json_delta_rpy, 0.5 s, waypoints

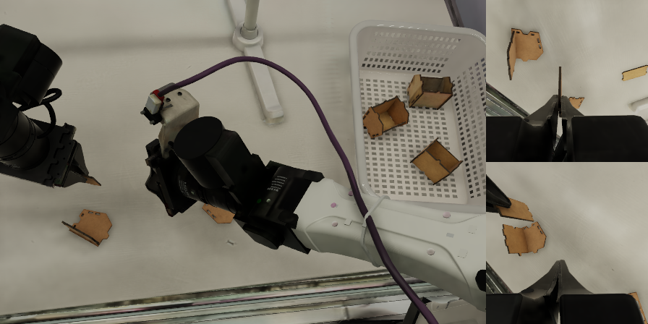R 228 81 110, 41 71 -57, 68 -66 -33, 0. L 234 185 129, 11 -1 -99, 96 -26 11, 2. Camera 21 5 719, 37 -9 -93, -2 -100 9

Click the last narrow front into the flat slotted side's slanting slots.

{"right": {"position": {"x": -55.0, "y": 40.1, "z": -3.7}, "rotation": {"roll": 3.5, "pitch": -25.0, "yaw": 13.8}}, "left": {"position": {"x": -23.6, "y": 6.9, "z": -54.3}, "rotation": {"roll": 0.9, "pitch": 6.6, "yaw": 1.9}, "grip": 0.00}}
